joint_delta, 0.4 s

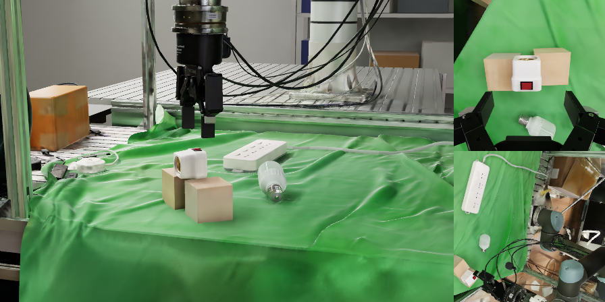R joints 11 -76 86 -101 -89 -24, 566 219 133, 3 2 -100, 59 -81 0, 87. Camera 274 1268 346, 22 -95 -22, -97 -22 0

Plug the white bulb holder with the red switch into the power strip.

R503504507490500500500
